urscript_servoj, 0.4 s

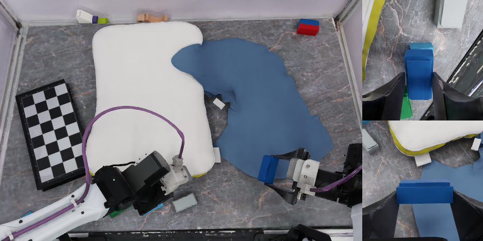R joints -22 55 47 -78 -67 -100, 179 -220 183, 36 85 -39, 93 -29 22, 63. L joints -55 82 49 -40 11 6, 127 76 54, 1 -35 -94, -89 -43 15, 31. Camera 57 -14 884, 34 1 -94, -2 -100 -1
servoj([-0.3801, 0.9530, 0.8161, -1.3690, -1.1746, -1.7452]) # right
rq_move(63) # right
servoj([-0.9602, 1.4275, 0.8610, -0.7055, 0.1838, 0.1083]) # left
rq_move(160) # left

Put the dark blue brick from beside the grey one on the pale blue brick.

rq_move(186) # right
servoj([-0.9627, 1.4226, 0.8579, -0.7143, 0.1854, 0.1099]) # left
rq_move(255) # left
